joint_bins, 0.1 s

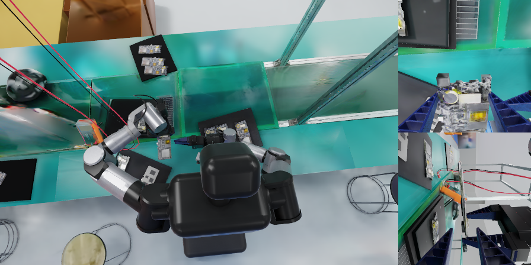R joints -37 -25 60 -73 -157 39 53, 309 160 172, 0 100 -1, 0 1 100, 35. L joints -60 67 -51 -111 78 89 32, 352 227 177, 6 0 -100, 2 -100 0, 71. Camera 0 55 1288, 30 -2 -95, -9 -100 -1

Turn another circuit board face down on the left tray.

128 128 128 128 128 128 128 88 126 124 127 128 127 130 125 74
